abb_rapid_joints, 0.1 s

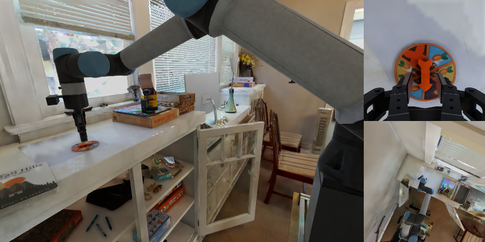R joints -173 -35 54 -108 -90 -57, 793 231 46, -1 0 -100, 89 -45 -1, 32. Camera 134 534 270, 54 -79 -28, -83 -56 -4
MoveAbsJ [-173.1,-35.1,54.2,-108.4,-90.0,-56.6], vmax, fine, tool0;
g_MoveTo 32.3;

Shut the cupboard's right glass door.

MoveAbsJ [-173.1,-36.4,53.6,-107.1,-90.2,-56.6], vmax, fine, tool0;
